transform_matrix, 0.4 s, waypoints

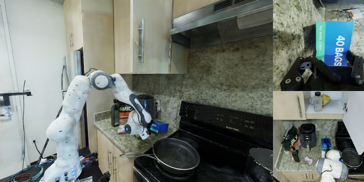R 679 -84 89, 94 15 -29, 29 4 96, 75. Camera -55 -735 576, 62 77 -15, 78 -63 1
matrix: -0.153 0.291 0.944 0.679 0.988 0.040 0.147 -0.084 0.005 0.956 -0.294 0.089; gripper: 0.075

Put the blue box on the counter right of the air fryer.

gripper: 0.088
